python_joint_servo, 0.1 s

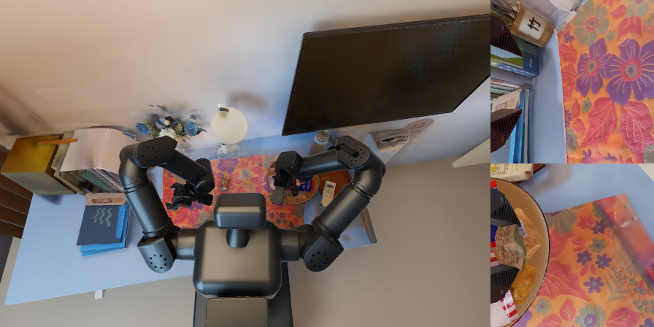R joints -137 -38 154 -135 -8 9 63, 313 -235 110, 1 -30 -96, 36 89 -27, 49. L joints -141 18 -142 -142 129 77 40, 269 327 178, 31 63 -71, -95 22 -23, 67. Camera -154 -27 1282, 47 1 -88, 0 -100 -1
right.servo_j([-2.393, -0.668, 2.692, -2.359, -0.140, 0.163, 1.094])
right.gripper.move(0.049)
left.servo_j([-2.457, 0.309, -2.480, -2.485, 2.259, 1.346, 0.698])
left.gripper.move(0.067)

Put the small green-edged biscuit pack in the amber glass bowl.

right.servo_j([-2.344, -0.650, 2.696, -2.348, -0.122, 0.190, 1.068])
right.gripper.move(0.046)
left.gripper.move(0.069)
